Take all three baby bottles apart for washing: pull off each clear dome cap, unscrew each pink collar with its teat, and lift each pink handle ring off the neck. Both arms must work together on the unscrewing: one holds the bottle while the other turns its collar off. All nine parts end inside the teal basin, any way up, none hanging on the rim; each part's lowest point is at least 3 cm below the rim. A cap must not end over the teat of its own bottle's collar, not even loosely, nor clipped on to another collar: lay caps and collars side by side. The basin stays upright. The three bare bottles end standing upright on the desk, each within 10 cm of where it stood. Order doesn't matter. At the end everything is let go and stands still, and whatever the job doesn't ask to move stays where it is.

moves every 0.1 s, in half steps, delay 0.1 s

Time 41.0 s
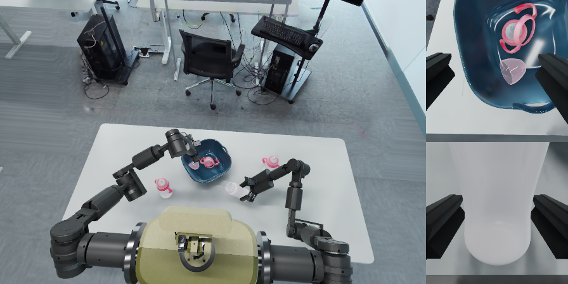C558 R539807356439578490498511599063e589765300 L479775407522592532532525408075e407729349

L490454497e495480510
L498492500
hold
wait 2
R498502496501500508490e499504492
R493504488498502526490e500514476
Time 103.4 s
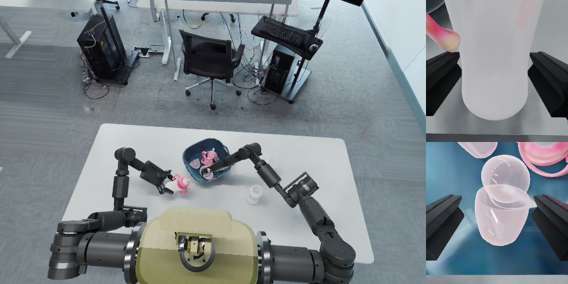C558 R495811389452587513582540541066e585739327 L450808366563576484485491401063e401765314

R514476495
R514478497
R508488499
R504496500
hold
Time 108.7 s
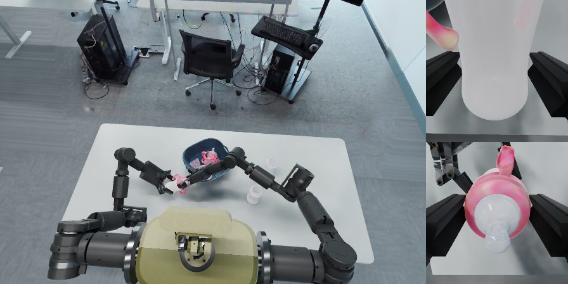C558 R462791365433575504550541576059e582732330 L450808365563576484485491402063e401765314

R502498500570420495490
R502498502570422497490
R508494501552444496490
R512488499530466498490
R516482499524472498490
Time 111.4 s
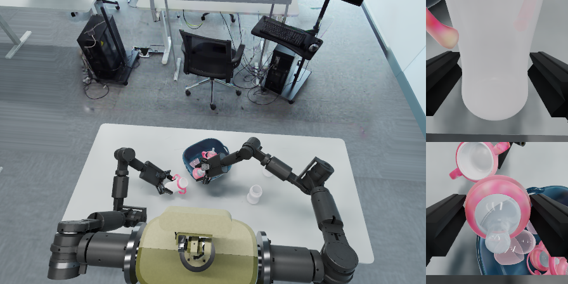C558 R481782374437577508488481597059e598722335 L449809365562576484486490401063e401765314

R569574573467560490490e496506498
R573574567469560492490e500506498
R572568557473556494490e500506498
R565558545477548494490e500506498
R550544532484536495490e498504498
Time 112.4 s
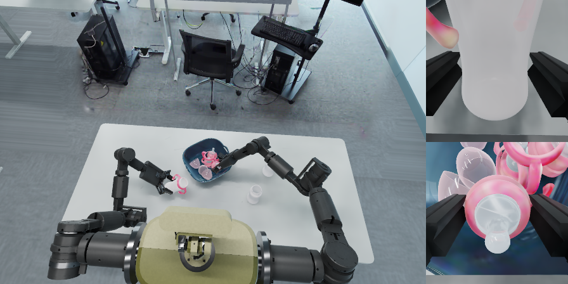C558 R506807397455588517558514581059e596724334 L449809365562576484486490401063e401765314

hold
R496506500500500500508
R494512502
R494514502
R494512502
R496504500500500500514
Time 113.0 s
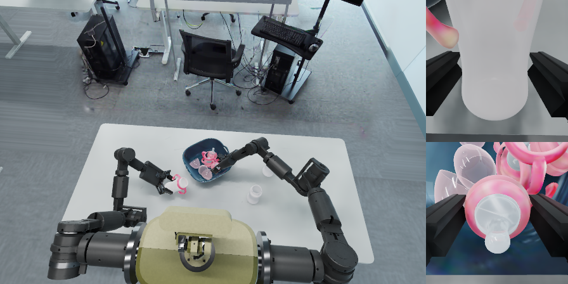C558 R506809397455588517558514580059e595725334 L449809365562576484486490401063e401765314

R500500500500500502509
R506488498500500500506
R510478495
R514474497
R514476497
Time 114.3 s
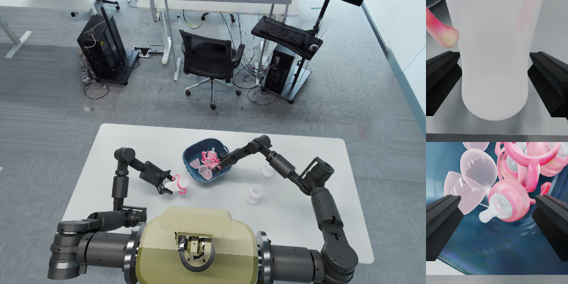C558 R507804396455588517558514581067e599724334 L449809365562576484486490401063e401765314

R441472432489506515500e507522489
R425460407483508519500e507530485
R422446393481508519500e507536481
R428438389481508519500e507536479
R440436394483510519500e509536479
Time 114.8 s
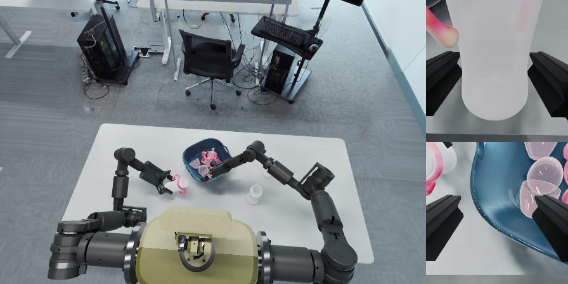C558 R490794374443582509559534573067e600730331 L449809365562576484486490401063e401765314

R455440407483510517500e509532481
R469452428487506513500e507524483
R485470457493504509500e505514490
R495490484e504506496
hold
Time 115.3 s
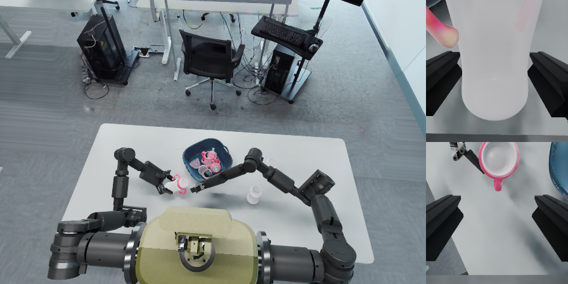C558 R481782355434575504559549565067e601736327 L449809365562576484486490401063e401765314

hold
hold
hold
R494508500500500500468
R486516501500500500468
R484520503500502500476
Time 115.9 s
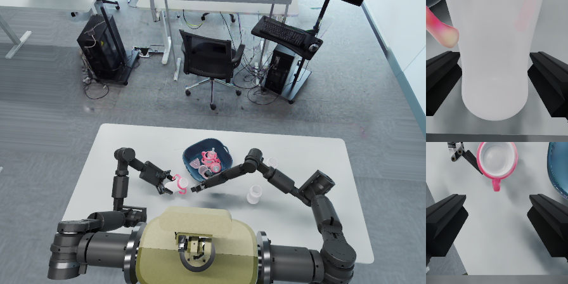C558 R481783356434575504559549564049e601736327 L449809365562576484486490401063e401765314

R484518501
R484520501498500500506
R484520501
R482520501
R482520501
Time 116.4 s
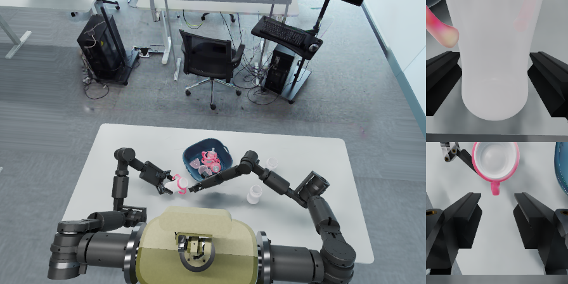C558 R477787356434575504560550563033e598738326 L449809365562576484486490401063e401765314

R482518501
R482518499
R484518499
R484518501
R482520501
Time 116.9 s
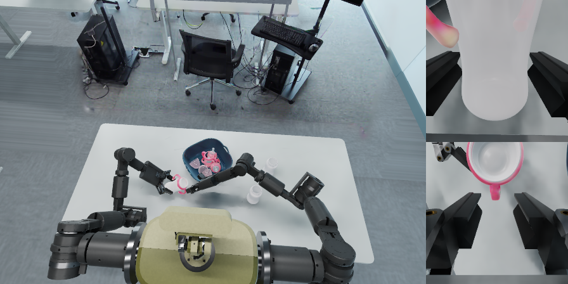C558 R472793357434575504560550563033e593741325 L449809365562576484486490401063e401765314

R482520499
R482518499
R482518501
R482520501
R484520499
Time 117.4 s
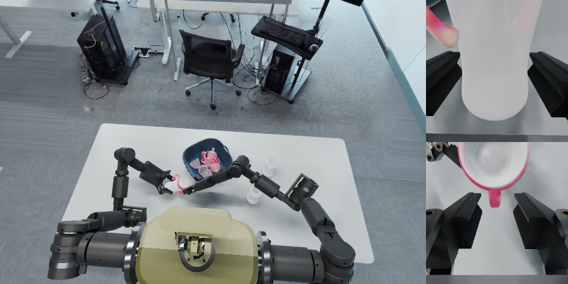C558 R468798357434575504560550563033e589742324 L449809365562576484486490401063e401765314

R486514499
R490510501
R494504500500500498467
R498502500500500498467
R500500498500500500477
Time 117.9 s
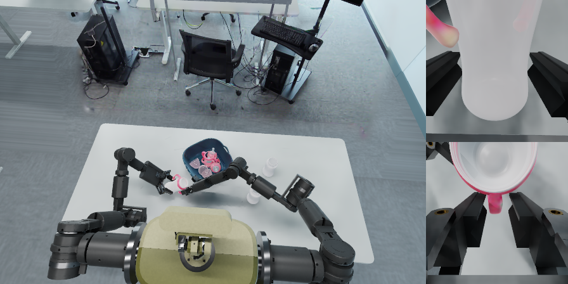C558 R465801357434575504560550563017e586743323 L449809365562576484486490401063e401765314

R500500500500500500490
R500500500500500500490
R500500500500500500490
R508492499
R516482499
R520478501
R520480501
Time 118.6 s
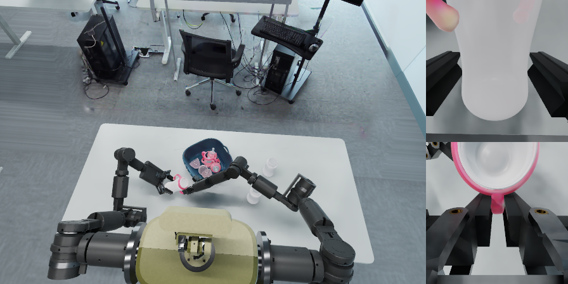C558 R466799357434575504560549563011e587742324 L449809365562577484486490401063e401765314

R520480499
R518478501
R518478501
R520478499
R520480499
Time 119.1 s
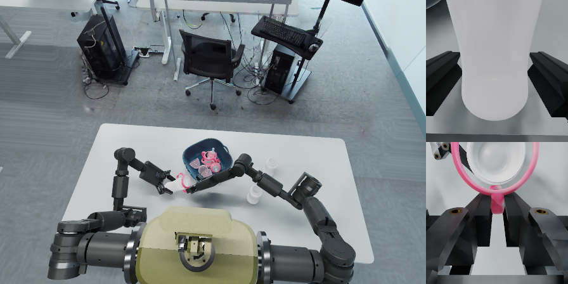C558 R472793356434575504560549563011e592740325 L449809365562576484486490401063e401765314

R518480501
R518478501
R520478499
R520480499
R520480501
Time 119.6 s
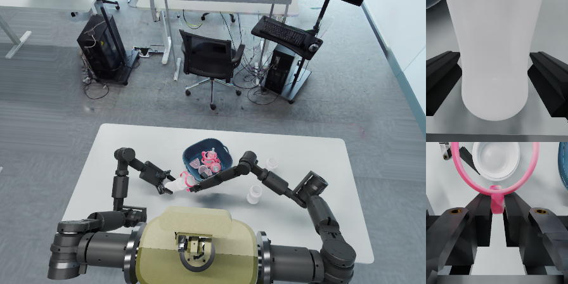C558 R477788356434575504560549563011e597738326 L449809365562576484486490401063e401765314

R518478501
R518478501
R510488499
R504496500
hold
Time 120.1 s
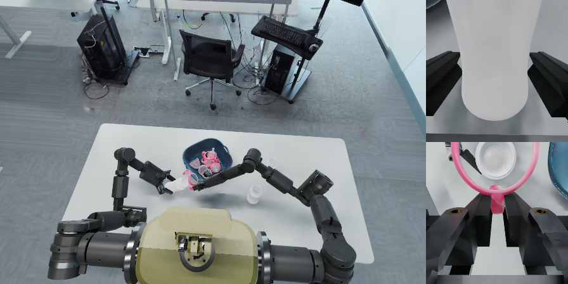C558 R480783356434575504560549563011e600736327 L449809365562576484486490401063e401765314

hold
hold
R499500510498506500490e498500500
R495502536490518503490e492498503
R493502569480534503490e482494507
R493504597470550504490e473490510
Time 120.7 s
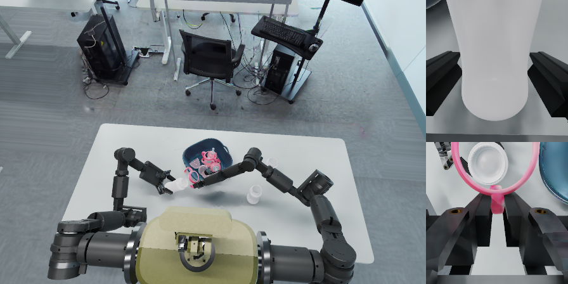C558 R481784359434575505563551558011e600736327 L449809365562576484486490401063e401765314

R494506613464560507490e467486512
R501512622461568509490e465484513
R507516622457572511490e463484513
R514522613457570511490e461482511
R517524597459566511490e461482509
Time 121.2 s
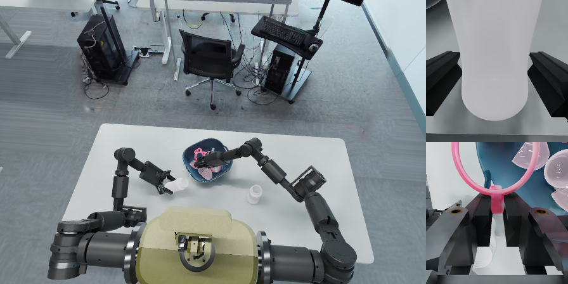C558 R481787389435574517575566494011e591733331 L449809365562576484486490401063e401765314

R518526581463560511490e465484509
R516526561467552508490e468484506
R513522541475538508490e476488506
R508512524486522505490e486494503
R505504510494508500490e494498500
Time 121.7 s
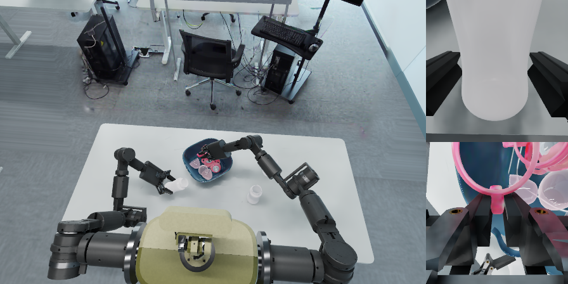C558 R486794409440576525550560437011e583729333 L449809365562576484486490401063e401765314

hold
hold
hold
hold
R494508502500500500508
R488514505
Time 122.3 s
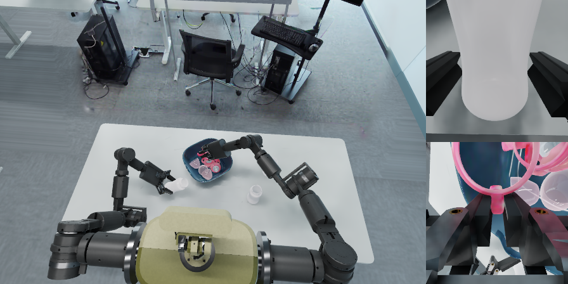C558 R486794410440576525548559435011e581728333 L449809365562576484486490401063e401765314

R488514505
R488512503
R488512503
R490512503
R492508503
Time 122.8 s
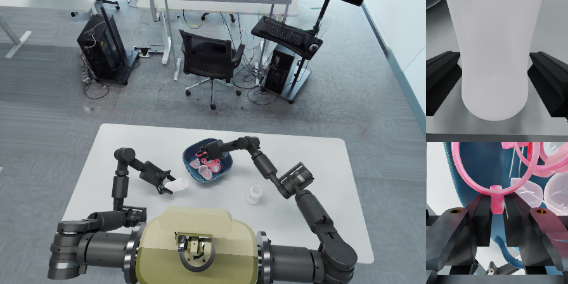C558 R483798411440576525548559435011e577727332 L449809365562576484486490401063e401765314

R496502502500500500519
R500500500500500500519
R508490497500500500515
R516482493
R520480493500500500540
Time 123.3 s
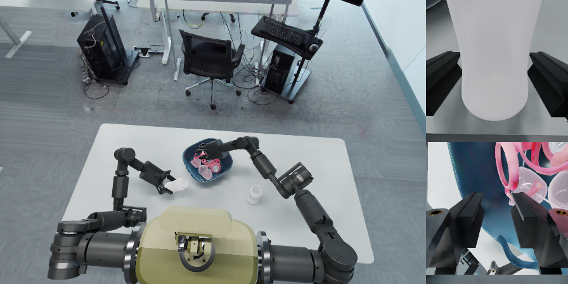C558 R482797411440576525548559435028e576727332 L449809365562576484486490401063e401765314

R520480493502500500540
R512488497500500500540
R504498500500500500521
R500500500500500500510
hold
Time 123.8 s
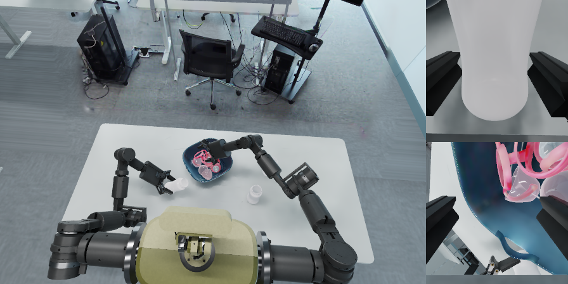C558 R486793410440576526548559435075e582728333 L449809365562576484486490401063e401765314

hold
hold
R512492501e514502501
R542468505504498504500e548506501
R577442504507496508500e590508497
R604428494508492505500e616504492
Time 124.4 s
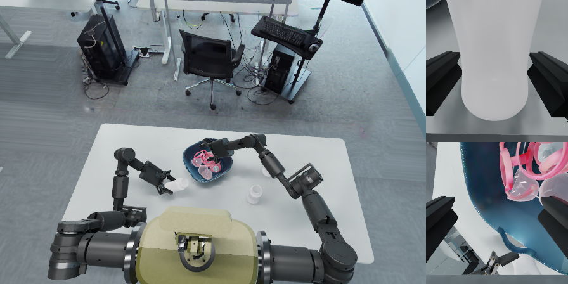C558 R489790410439575526548561437075e586729333 L449809365562576484486490401063e401765314

R609430476508490503500e619500483
R596444465508490501500e605498478
R564470471504492498500e567498483
R527488488e526498494
R506496498
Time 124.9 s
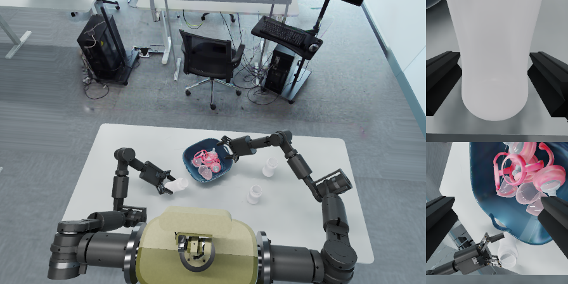C558 R513775404435572525551565444075e612729329 L449809365562576484486490401063e401765314

hold
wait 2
L504502496500500496490e500502494
L509502485497496482490e497510480
L512498475493490462490e493518460
L510490473494482448490e490524445
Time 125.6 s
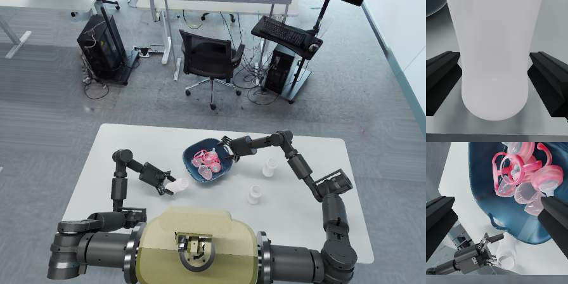C558 R513775404435572525551565444075e612729329 L450808364567573484486491401063e401766312

L499480482498474442490e489526433
L480474495504464444490e491524426
L459468509508458447490e493520426
L443470516513458457490e493514436
L439474518512464469490e496510450
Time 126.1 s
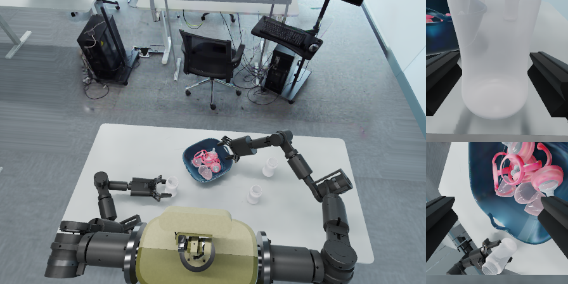C558 R513775404435572525551565444075e612729329 L447802362596527510511496401063e399772294

L459484511507476483490e498506470
L482494503504490494490e501502486
hold
hold
hold
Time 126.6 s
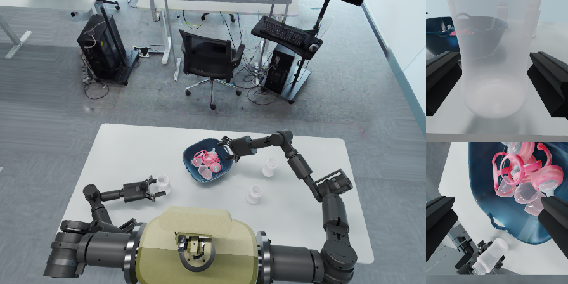C558 R513775404435572525551565444075e612729329 L440799364596516525525499403063e398773288

hold
L500512500500500500507
L500524500
L500528500
L500528500
L500528500
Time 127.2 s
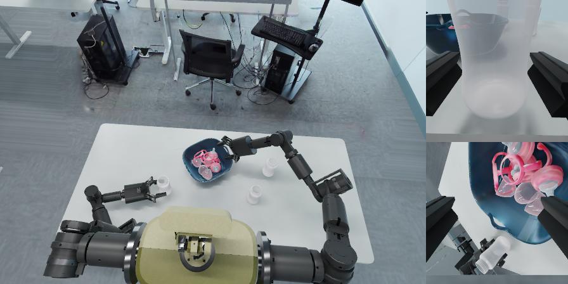C558 R513775404435572525551565444075e612729329 L440804364596515525526499403063e397773288

L500526500
L500516502
L500514500
L500518500e484500497
L498518500e484500497
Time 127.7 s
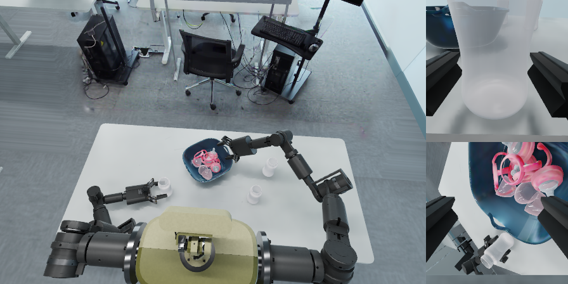C558 R513775404435572525551565444075e612729329 L440809364596515525526499403063e395773289

L498510500
L500506500
L500506500
L500506500
L500506500
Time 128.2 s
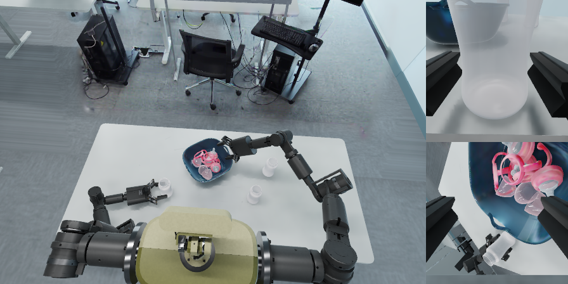C558 R513775404435572525551565444075e612729329 L440812364596515525526499403063e393773289

L500504500500500500514
L500502500500500500514
L498500500500500500512
L498500500500500500506
L492492497
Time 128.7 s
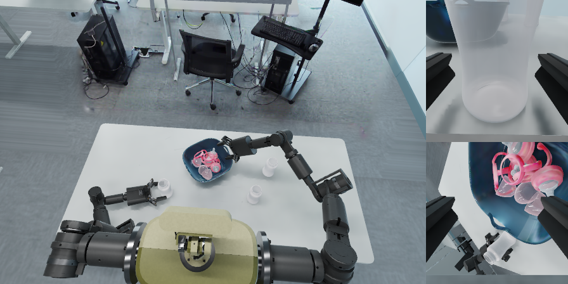C558 R513775404435572525551565444075e612729329 L440812364596515525526499403075e393773289

L484482495
L480478495
L482480495
L490488497
L496498498
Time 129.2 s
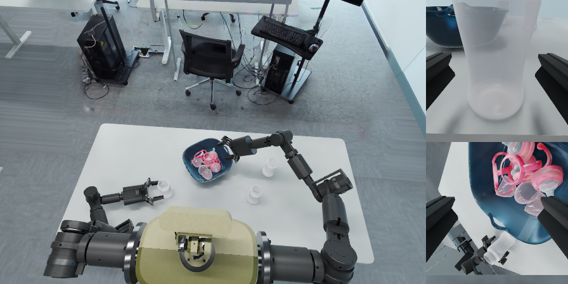C558 R513775404435572525551565444075e612729329 L436808363596515525525499403075e391773288

hold
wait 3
L475500492e482498499
L428496479e450496498
L416494476e442494498
L455496489e470496500
